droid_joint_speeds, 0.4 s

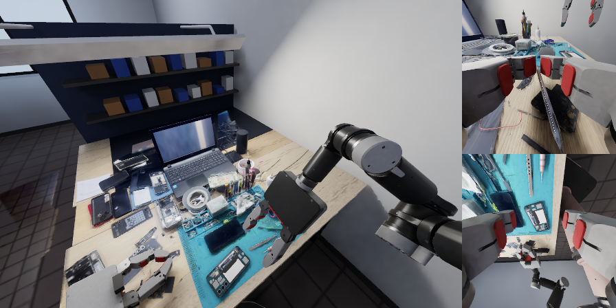R joints -37 87 -145 101 70 -101 -33, 303 -91 126, -18 41 -90, -92 -39 1, 106. L joints -42 -81 73 -121 -102 61 99, 289 214 49, 59 -77 -24, -80 -60 -3, 8. Torso joints 15. Base. Camera 77 1 691, 78 -1 -62, -2 -100 0

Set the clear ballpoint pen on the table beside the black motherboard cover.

[0.00, 0.00, 0.00, 0.00, 0.00, 0.00, 0.00, 0.00, 0.13, 0.02, 0.19, -0.11, 0.14, 0.29, 0.13, 0.92, 0.000, 0.000, 0.000, 0.000]
